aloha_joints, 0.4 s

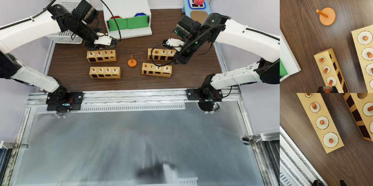R joints 55 65 61 -72 -1 0, 123 -223 171, 14 20 -97, 82 -57 -1, 23. L joints -48 80 71 -56 2 64, 217 153 186, 25 -35 -90, -88 31 -36, 9. Camera -291 -23 746, 39 -1 -92, -3 -100 0
[-0.838, 1.396, 1.246, -0.981, 0.041, 1.109, 0.10, 0.965, 1.127, 1.069, -1.257, -0.013, 0.006, 0.26]

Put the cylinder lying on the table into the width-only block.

[-0.871, 1.522, 1.302, -0.760, 0.167, 0.960, 0.00, 0.965, 1.127, 1.069, -1.257, -0.013, 0.006, 0.27]
